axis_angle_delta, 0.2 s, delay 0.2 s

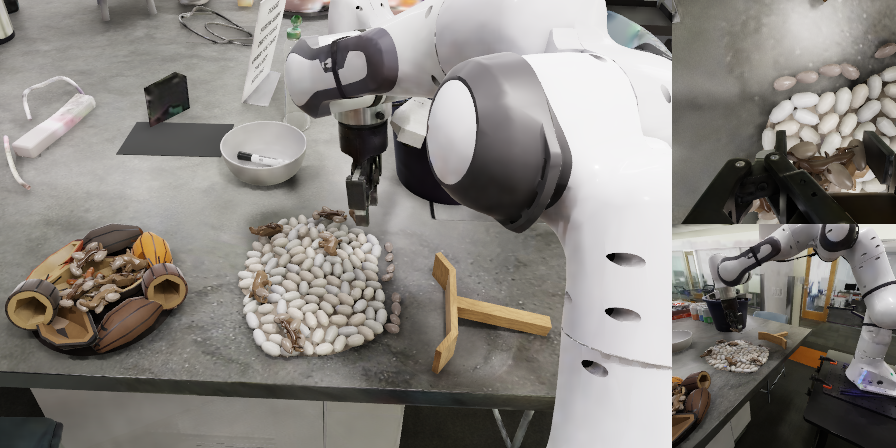R 640 139 94, -14 -8 -99, -96 26 12, 61. Camera -124 199 717, 76 -1 -65, 0 -100 1

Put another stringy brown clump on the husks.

position: 0.0 0.6 0.2; rotation: 0.72 0.66 0.21 1.7; gripper: 6.2
